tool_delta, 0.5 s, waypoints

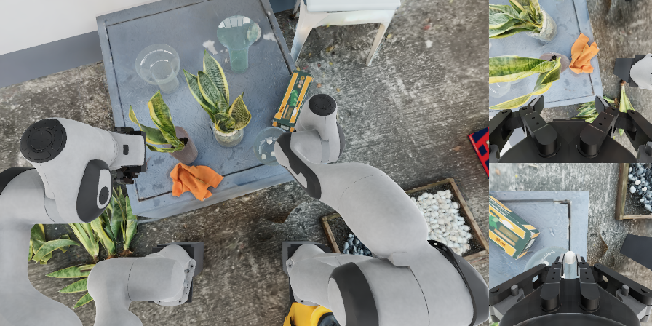R 193 912 315, 2 100 2, 29 2 -96, 18. L -316 673 196, -2 98 20, 2 20 -98, 85. Camera 1394, -2 97 26, 100 2 0

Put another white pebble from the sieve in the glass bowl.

R418450490498497500482
